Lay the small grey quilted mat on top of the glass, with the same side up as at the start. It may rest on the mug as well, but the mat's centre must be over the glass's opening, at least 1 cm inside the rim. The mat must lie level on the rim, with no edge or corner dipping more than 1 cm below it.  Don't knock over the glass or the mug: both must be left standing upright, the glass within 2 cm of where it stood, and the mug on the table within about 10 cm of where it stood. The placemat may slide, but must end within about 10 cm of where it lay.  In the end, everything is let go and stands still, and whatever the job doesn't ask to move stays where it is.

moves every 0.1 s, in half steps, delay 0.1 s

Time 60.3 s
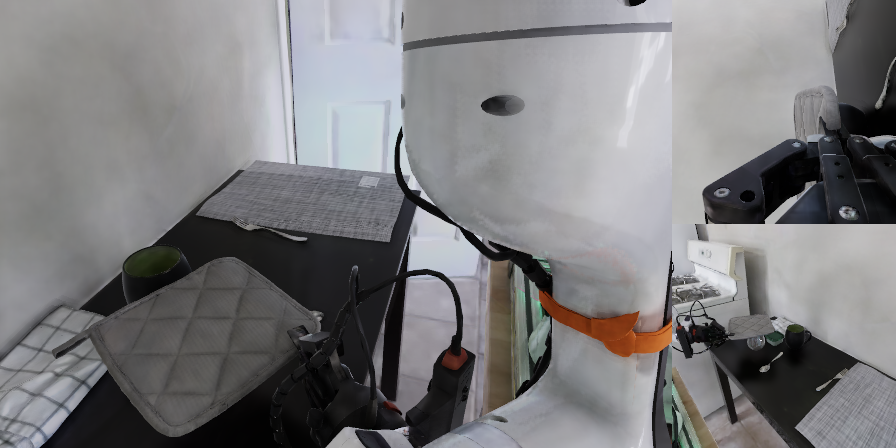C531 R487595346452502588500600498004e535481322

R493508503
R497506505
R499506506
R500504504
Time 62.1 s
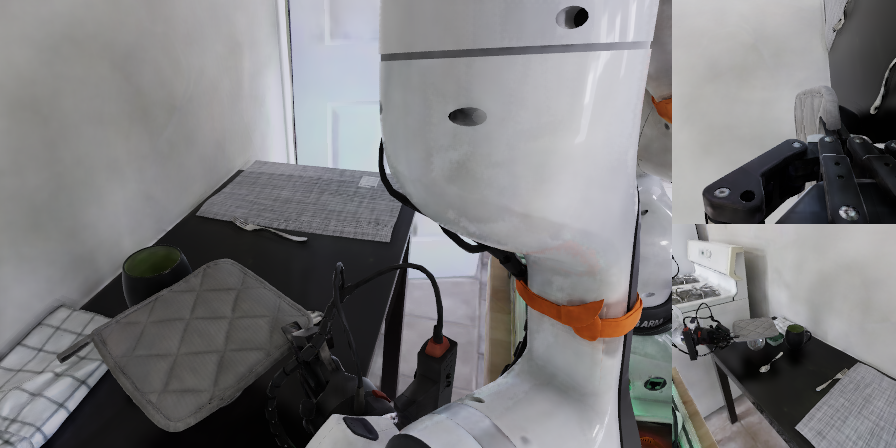C531 R485597351451503587504600498004e533482324

R502518501
R502518501
R500516500
R501514498
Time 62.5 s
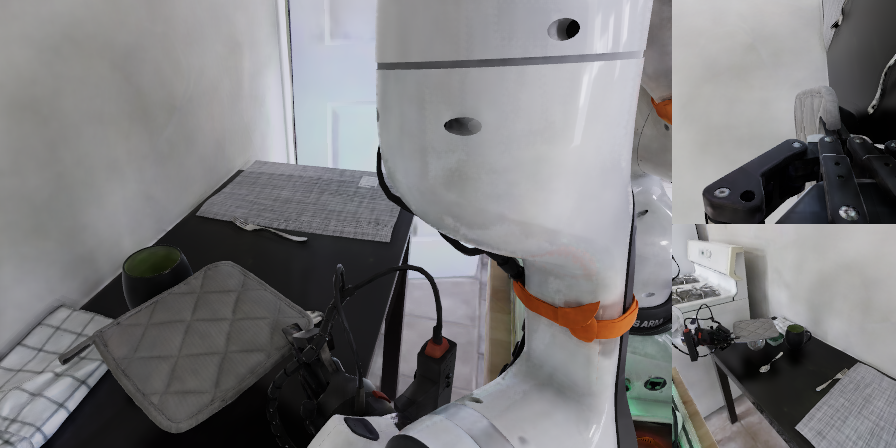C531 R485599351450503587503600498004e533482323

R501512498
R501512498
R501510498
R501510498
R499510497
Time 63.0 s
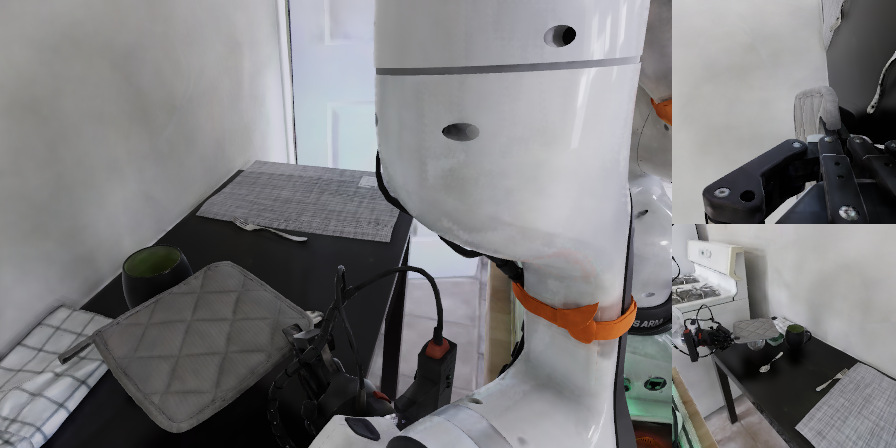C531 R485599351450503587503600498004e533483323

R499508497
R499506497
R499502497
R500502496
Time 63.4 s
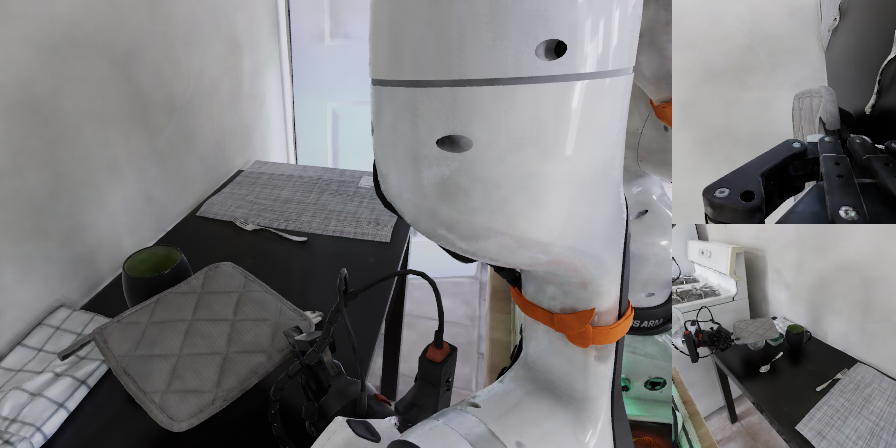C531 R485600351450503587502600497004e532484323

R500500496
hold
hold
hold
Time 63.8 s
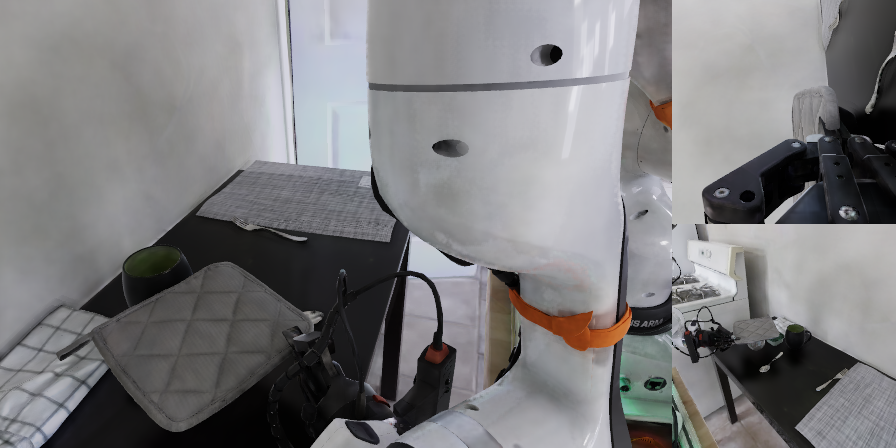C531 R485600351450503587502600498004e532484323

hold
hold
R502500497500500500540
R502500497500500500540
R501500498500500500540
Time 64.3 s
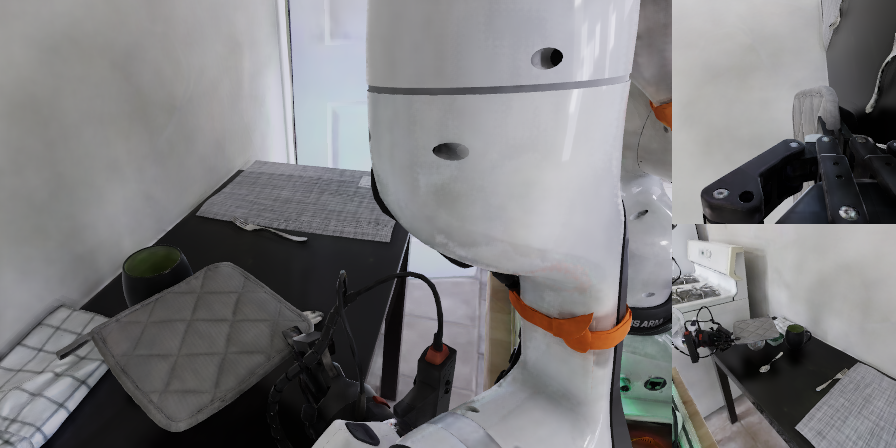C531 R485601351450503587502600498016e532484322

R502496501500502500533
R501492503499502502523
R500492504499502502513
R500492504
